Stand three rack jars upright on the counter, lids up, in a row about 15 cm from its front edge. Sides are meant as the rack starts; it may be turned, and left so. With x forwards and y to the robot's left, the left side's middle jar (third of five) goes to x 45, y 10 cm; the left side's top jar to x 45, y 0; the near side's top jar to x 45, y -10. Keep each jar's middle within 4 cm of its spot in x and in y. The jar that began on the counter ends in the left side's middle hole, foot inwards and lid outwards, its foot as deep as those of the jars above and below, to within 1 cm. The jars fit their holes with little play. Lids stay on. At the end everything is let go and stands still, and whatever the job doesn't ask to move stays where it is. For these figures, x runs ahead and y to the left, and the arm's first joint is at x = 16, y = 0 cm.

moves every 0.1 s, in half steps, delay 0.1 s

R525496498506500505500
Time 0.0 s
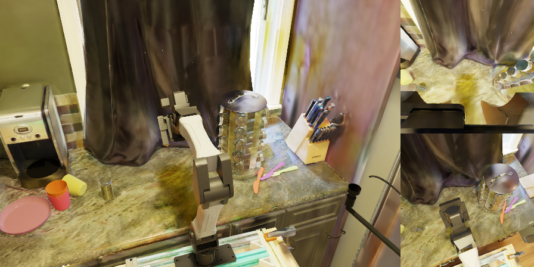C533 R478678504478566572595498531074

R549490497512502510500
R590488489522502511500
R610498480525500511500
R595510480520494507500
R567516483515488504500
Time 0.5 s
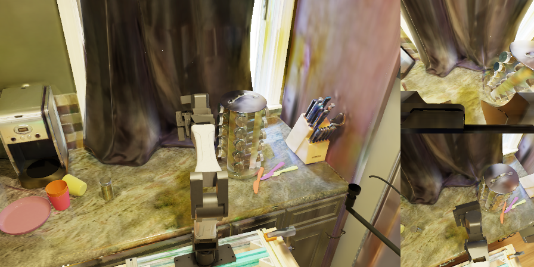C533 R496671505482550585598500521074

R547520487512484505500
R547520487512486505500
R547518487513488506500
R547516487513488506500
R547516487513488506500
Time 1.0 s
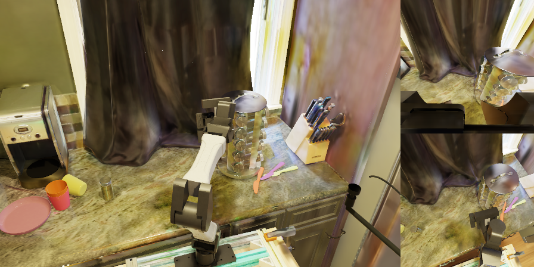C533 R511668504481536591598499520074

R546516489514488509500
R568512487521490509500
R592508486527492512500
R580516491523490514500
R550530500513486519500
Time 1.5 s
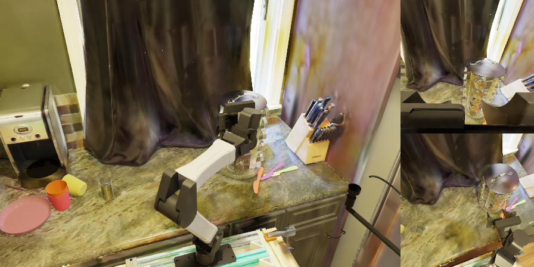C533 R532662503485516598598493516074

R529536506508484522500
R533534507508488522500
R519540524502492523500
R502550538495494525500
R493550530489496522500
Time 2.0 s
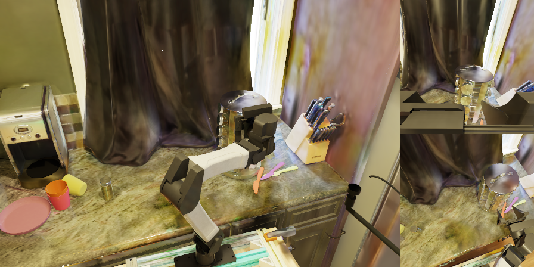C533 R542660506480501598598492520074

R493546518489498519500
R501538506491502514500
R502536504491502511500
R503536505492502509500
R503536505492502509500
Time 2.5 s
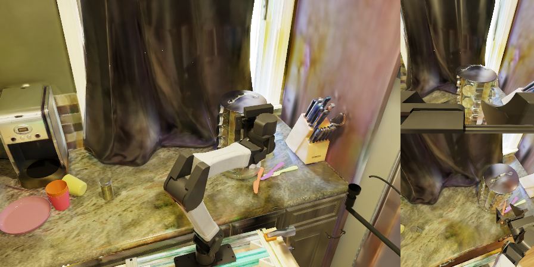C533 R540662508478502597597497522074

R503534503492502509500
R502522501495502506500
R500510500
R500504500
hold
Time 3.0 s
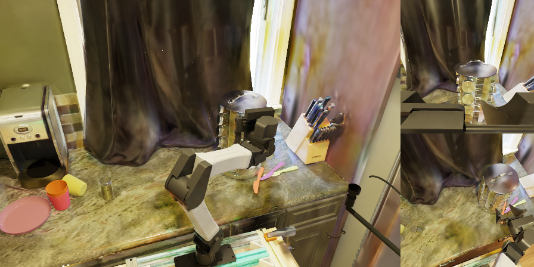C533 R541666509479504598598501521074

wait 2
R498500524
R497498547
R497496566
R504480571504504495500
R504464564509504492490
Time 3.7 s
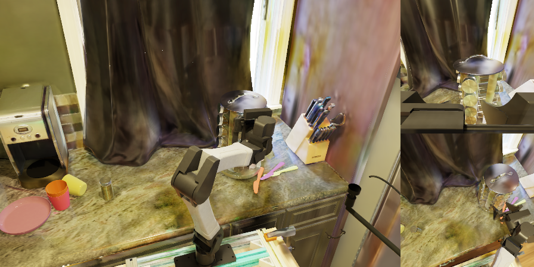C533 R538672516476507597597506524074

R505462559511506491490
R508464538509506492500
R510466522508504494500
R512462510509504492500
R511460509509502492500
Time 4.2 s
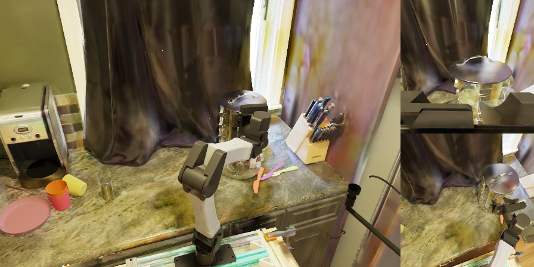C533 R538672524477508597597506522064

R509460508509502492500
R509460508509500492500
R506470505508500494500
R503484503
R502496501
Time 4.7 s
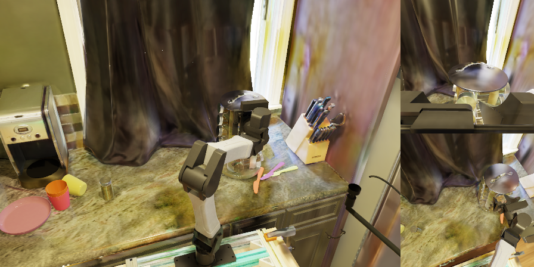C533 R539668525478505597598502522064

hold
R500498500500500500460
R500498500500500500460
R500500500500500500460
R501500498500500500460
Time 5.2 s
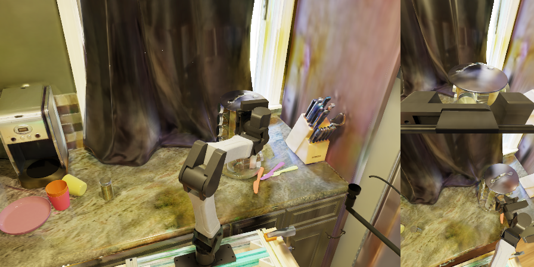C533 R539667525478504597598501522041

R500500500500500500460
R500500500500500500460
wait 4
R504500498500496500490
R507500495500490500490
R511500496500482500490
R518500491500476500490
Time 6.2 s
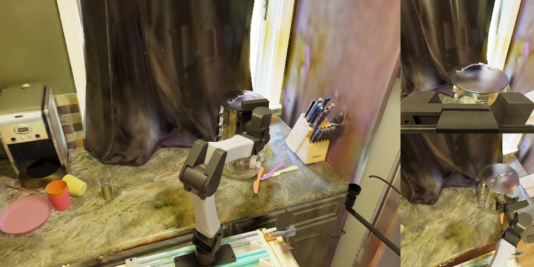C533 R539667525475504597597502525041

R520500488500474500490
R523500488501474498490
R519498490501478498490
R515498489501480496490
R506498490501488496490
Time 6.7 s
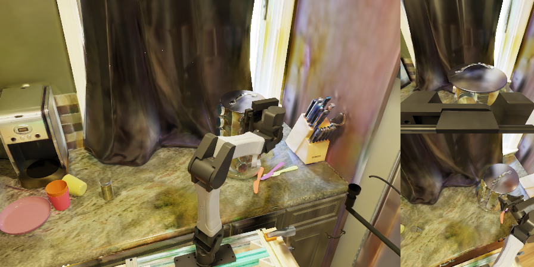C533 R543667525461504592592504539041

R502498491504492495490
R499496492503494497490
R498498493501494498490
R499498494
R499498494
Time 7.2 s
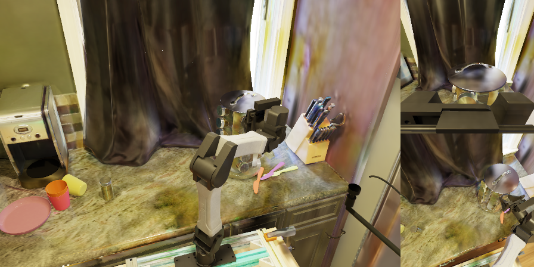C533 R544667524459504591591503541041

R499498494
R498498496
hold
hold
hold
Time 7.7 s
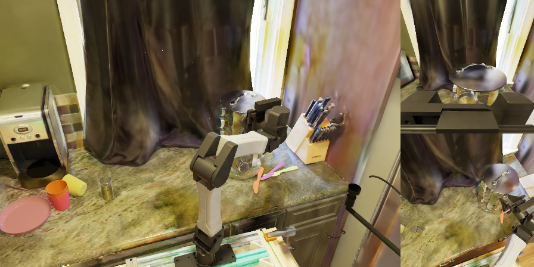C533 R544667524457504590590502543041

hold
R509496479
R519492459
R527488439
R532484428
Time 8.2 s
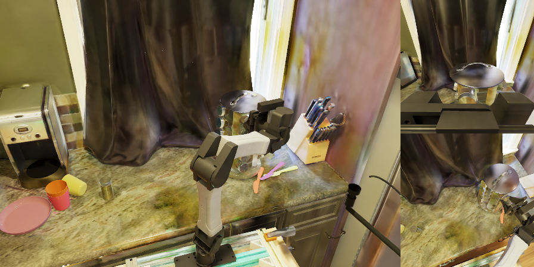C533 R546667520456504590590504544041

R525484435504502495490
R517482449504502493490
R509482458504502493490
R509480461506502490490
R515474448507510488490
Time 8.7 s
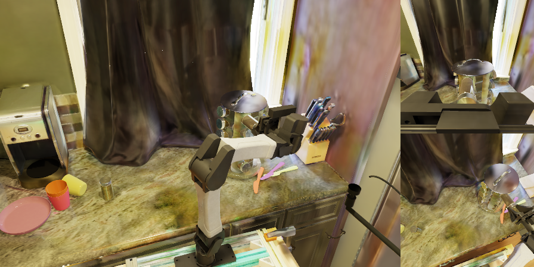C533 R552667509458505591591508541041

R521468434507518488490
R502468442505522488490
R477482455499522492490
R464504468494522498490
R472514471494526498490
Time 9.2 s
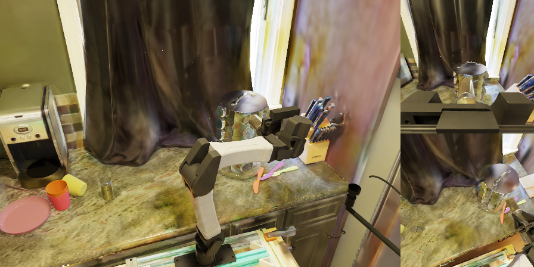C533 R554660498468504595595502532041

R478524479488526498490
R479532488483522499490
R480536496480520493490
R482532500482516485490
R479522500484514482490
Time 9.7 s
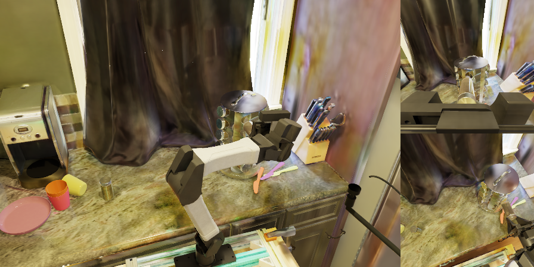C533 R547665494478513597597509521041

R478516498484514479490
R463534500468512479490
R452552504451508477490
R454560506443506471490
R465562505440508466490
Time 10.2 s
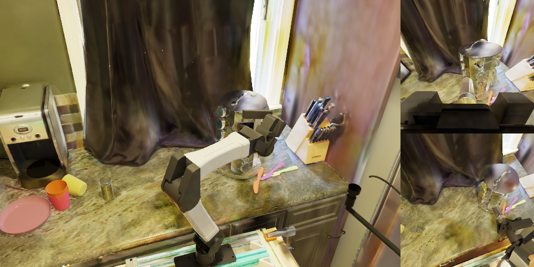C533 R535673495478536591598511519041

R472572503437510466490
R473580501433512471490
R473580498432514472490
R470576498434516473490
R470572498435516472490
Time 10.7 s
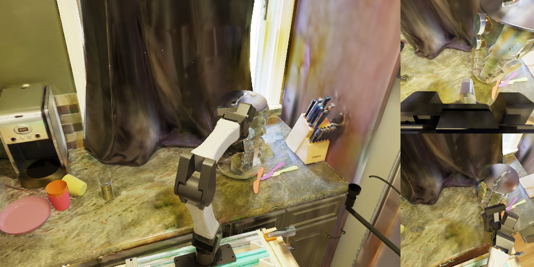C533 R521687496480574565597507522041

R467570499437516473490
R467574499438516474490
R463580500439516473490
R472590500450514476490
R479600500461514478490
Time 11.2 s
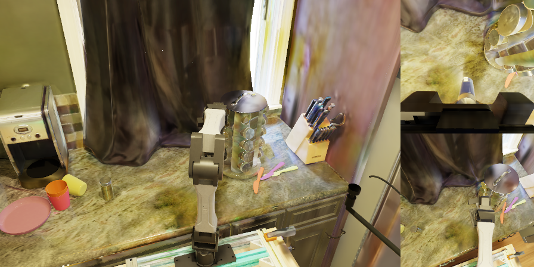C533 R509704496489596524598506521041

R495584496479512482490
R503574490489510485490
R507560480491508489490
R507552480491506489490
R505540481492504491490
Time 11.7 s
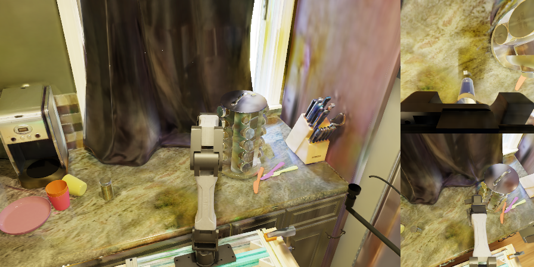C533 R507717498494599515599504516041

R505530481492504491490
R504522483494502492490
R504520483494502492490
R504520483494502492490
R504520483494502492490
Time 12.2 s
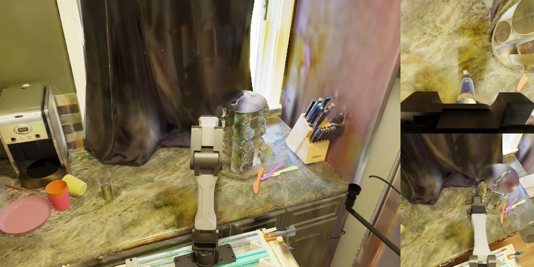C533 R507719498495599514599503516040

R503514487495502493490
R502510491497502495490
R503510490
R505508491
R505508491
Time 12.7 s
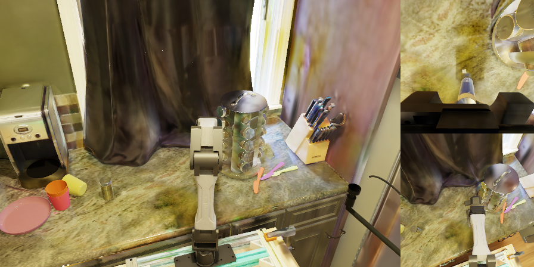C533 R507720497497599513599501515041

R505510491
R505508491
R505508491
R505508491
R505510491
R505508491
R505508491496500499524
R504508493496500499524
R504508493496500499522
hold
R500496503
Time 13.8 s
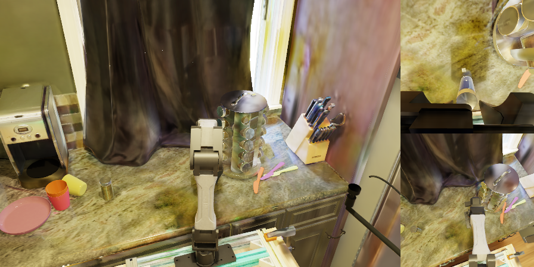C533 R507721495498599511599500514063

R499496504
R497496503
R497496503
R497496503
R497496503
R497496503
R499496504
R499498504
R499496504
R499496504
R499496504
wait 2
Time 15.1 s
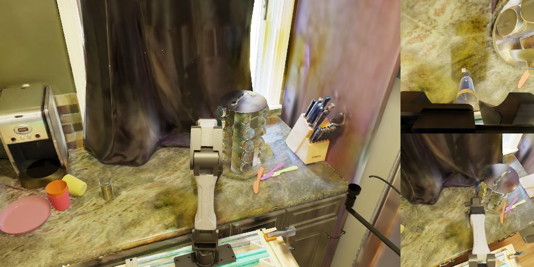C533 R507721496498599511599500514062

hold
R498476499512500502505
R500454497522500502505
R500418497540502505509
R498394496553504508506
R496418507555518506500
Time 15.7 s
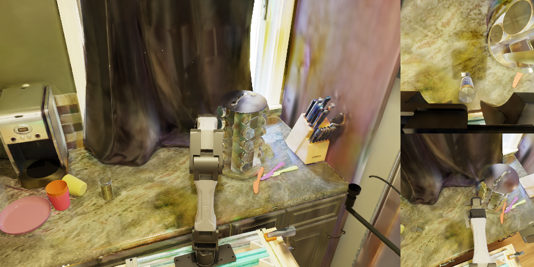C533 R507712497497597524599499514072

R495456519547532506500
R492490522537542505500
R493502520533550504500
R494496523537552500500
R498490524539556496500
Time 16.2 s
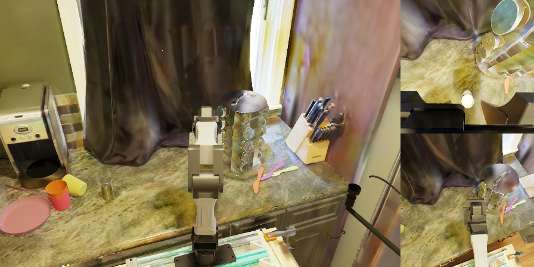C533 R505702505502582558600500497074

R504488524540558492500
R509490523540562489500
R514492524538562485500
R519490524540564484500
R522490524541564479500
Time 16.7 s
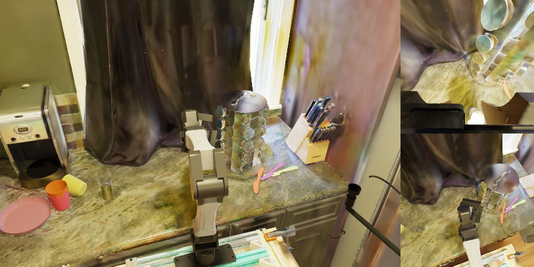C533 R500697515524561576595501469074

R525498523536564475500
R526504522533564473500
R527500520534564469500
R526490519535564467500
R523480519535564464500
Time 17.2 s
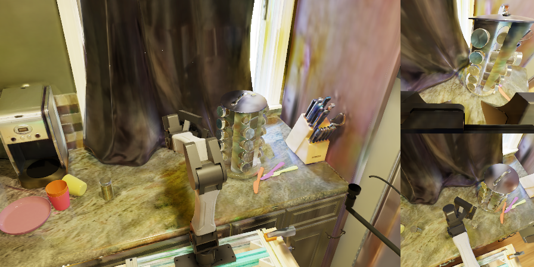C533 R499696524555535575581500441074

R530472520531554469500
R538468516526546475500
R544474510516540477500
R539482512512536479500
R549492513504530483500
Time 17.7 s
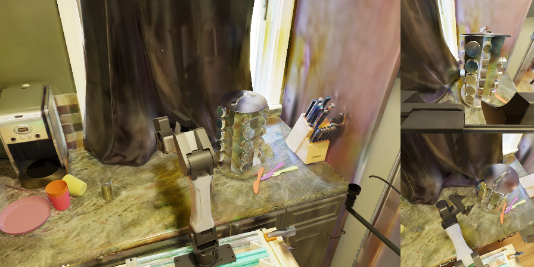C533 R501693532577512563563503422074

R563500511497526485500
R553500502496520489500
R532498496494514492500
R515498492495508493500
R511496493500506497500
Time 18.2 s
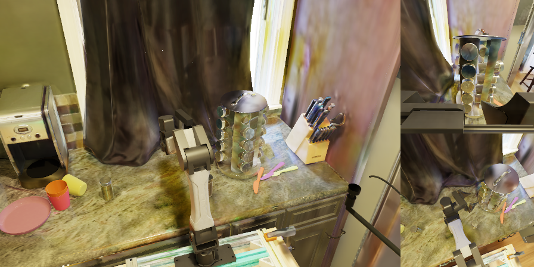C533 R508694535584506554554500416074

R511498493500506497500
R511500491498506499500
R509500492498506499500
R508500496
R506498499
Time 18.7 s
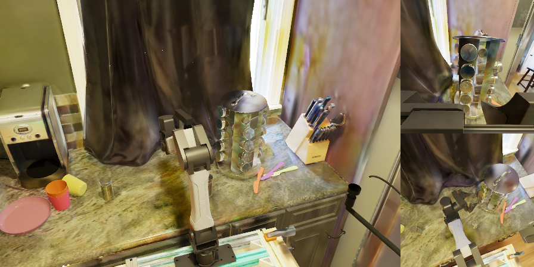C533 R508693534585506553553498415074

hold
hold
hold
hold
hold
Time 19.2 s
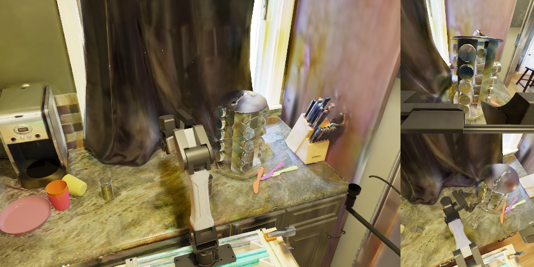C533 R509693534585506552552499414074

hold
hold
hold
R518502513
R537502528
R550506537
